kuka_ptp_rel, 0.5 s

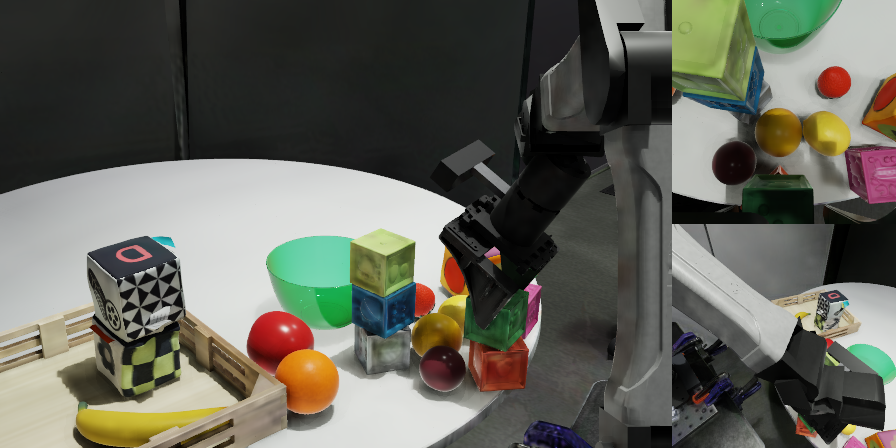R joints -61 114 78 -37 -25 -52, 234 -338 93, 50 -3 -87, -8 -100 -1, 74. Camera -28 484 570, 46 -79 -41, -86 -50 0

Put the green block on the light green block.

PTP_REL {A1 -0.11, A2 -0.15, A3 -0.26, A4 0.14, A5 -0.27, A6 -0.40}
GRIP(74.0)
